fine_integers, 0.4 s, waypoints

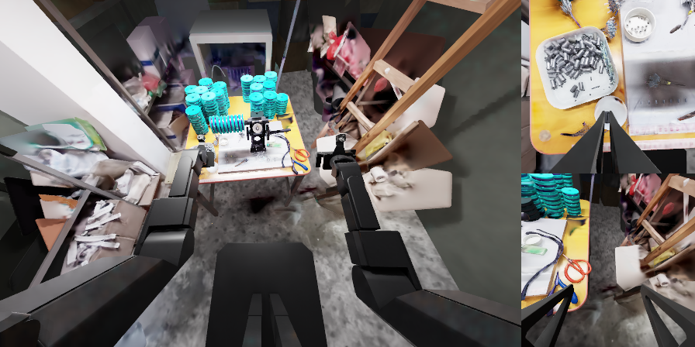R 610 -278 139, 84 -11 -53, -3 -99 15, 99. L 627 281 54, 46 3 -89, 4 -100 -1, 6. Base. Camera 219 25 648, 50 0 -87, 0 -100 0
60997,-27832,13909,26250,685,14374,9946,62664,28132,5372,-30345,-544,-7381,646,0,0,0

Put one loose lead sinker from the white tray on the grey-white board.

60997,-27839,13910,26251,687,14374,9941,61234,23324,5448,-30314,-672,-7556,0,-21,-11,4
